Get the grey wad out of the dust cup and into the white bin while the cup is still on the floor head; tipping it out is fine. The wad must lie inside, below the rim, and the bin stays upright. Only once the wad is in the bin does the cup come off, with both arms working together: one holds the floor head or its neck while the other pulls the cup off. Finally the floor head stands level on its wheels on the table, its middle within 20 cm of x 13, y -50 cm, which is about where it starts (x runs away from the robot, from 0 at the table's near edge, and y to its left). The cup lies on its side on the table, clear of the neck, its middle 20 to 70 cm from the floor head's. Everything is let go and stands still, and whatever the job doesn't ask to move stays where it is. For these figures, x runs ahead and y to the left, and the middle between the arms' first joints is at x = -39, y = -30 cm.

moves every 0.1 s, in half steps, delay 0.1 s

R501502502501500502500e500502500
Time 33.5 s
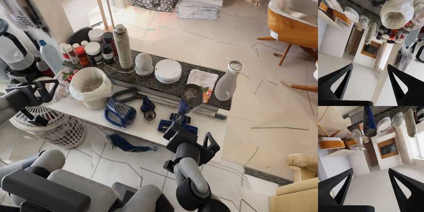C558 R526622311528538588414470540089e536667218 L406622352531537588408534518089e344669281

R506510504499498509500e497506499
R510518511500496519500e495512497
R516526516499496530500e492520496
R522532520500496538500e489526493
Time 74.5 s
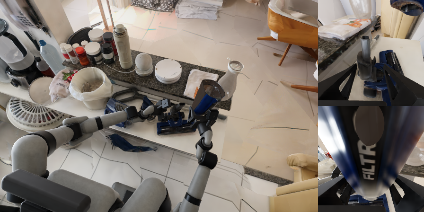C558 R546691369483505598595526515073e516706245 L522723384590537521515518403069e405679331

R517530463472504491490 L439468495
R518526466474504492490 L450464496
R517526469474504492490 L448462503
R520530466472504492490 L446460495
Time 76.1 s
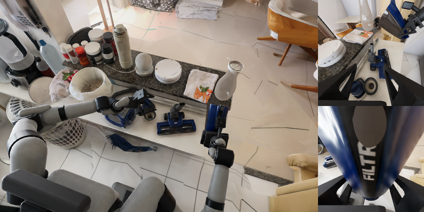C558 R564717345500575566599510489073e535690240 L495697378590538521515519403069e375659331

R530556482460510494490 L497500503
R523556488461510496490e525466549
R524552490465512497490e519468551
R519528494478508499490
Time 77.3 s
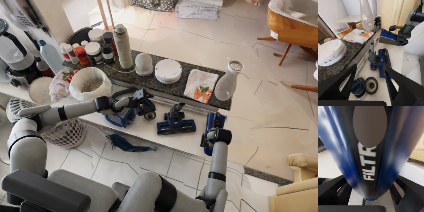C558 R568739340506597523597500474073e540681259 L495697379590538522516519403069e375659331

R509516497
R507520496
R507514496
R505508496
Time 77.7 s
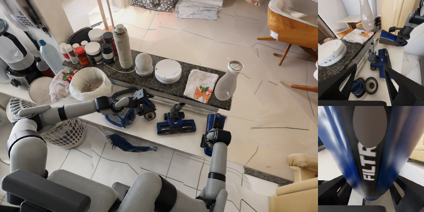C558 R569741340507597523597500474073e540681259 L495697379590538522516519403069e375659331

R505506496
R505506496
R503506497
R501504497
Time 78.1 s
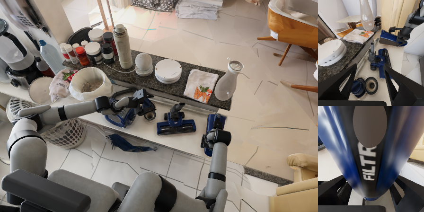C558 R569742340507597523596499474073e540681259 L495697379590538522516519403069e375659331

hold
hold
hold
R500502500500500500518
R500500500500500500518
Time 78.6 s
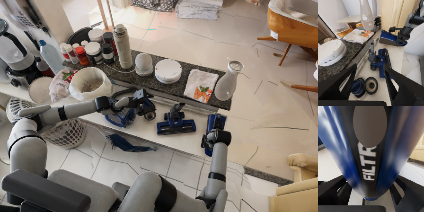C558 R570742340507597523596499473073e540681259 L495697379590538522516519403069e375659331

R500500500500500500517
hold
hold
hold
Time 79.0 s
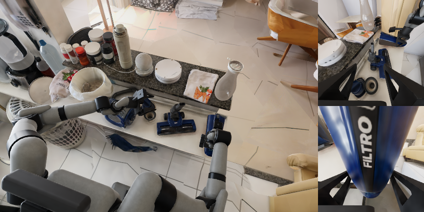C558 R570742340507597523596499473090e540681258 L495697379590538522516519403069e375659331

hold
R496458489506500500500
R493414479514500497500
R494392468520500491500
R484402465522500490500
R470422460527500491500
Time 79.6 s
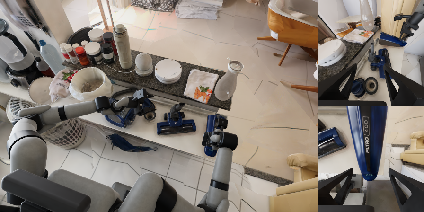C558 R570723337511593536596499472090e539684251 L495697379590538522516519403069e375659331

R468424460530498490500
R468434462532498489500
R468446466533498491500
R475476481518498498500
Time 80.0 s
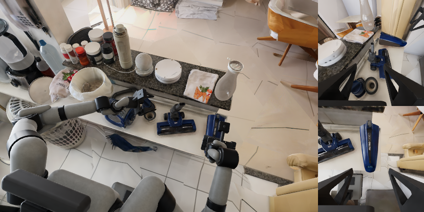C558 R566706330520581555596496472090e534691239 L495697379590538522516519403069e375659331

R484502491
R490506501
R496502499
R496502499
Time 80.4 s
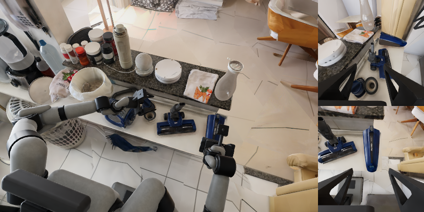C558 R564704328519578560596497472090e531693235 L495697379590538522516519403069e375659331

R496502499
hold
hold
hold
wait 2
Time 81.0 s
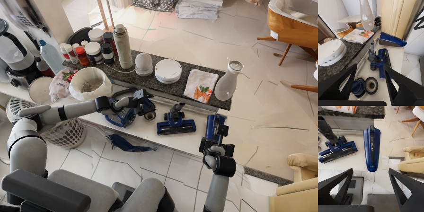C558 R564704328519578560596498473090e531693235 L495697379590538522516519403069e375659331

hold
hold
hold
hold
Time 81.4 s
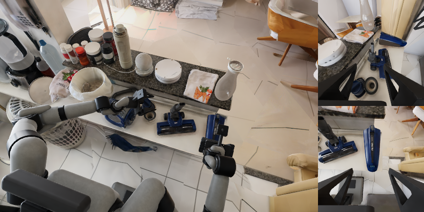C558 R563704328519578560596498473090e531693235 L495697379590538522516519403069e375659331

hold
hold
hold
hold
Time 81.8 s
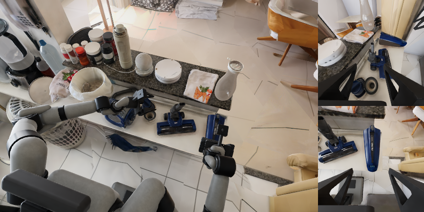C558 R563704328519578560596498473090e531693235 L495697379590538522516519403069e375659331

done
